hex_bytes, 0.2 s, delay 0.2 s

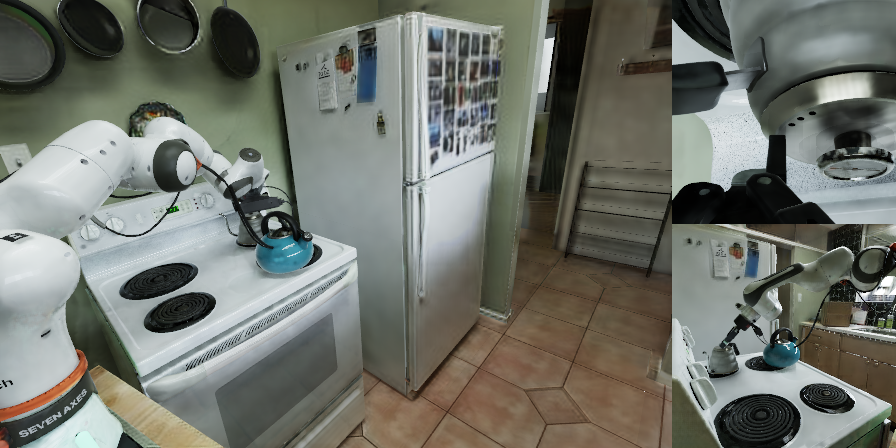R -383 402 1276, -28 74 61, -91 0 -41, 62. Camera 837, -3 36 93, 100 8 0

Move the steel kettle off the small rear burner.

8098077F9800800800C80
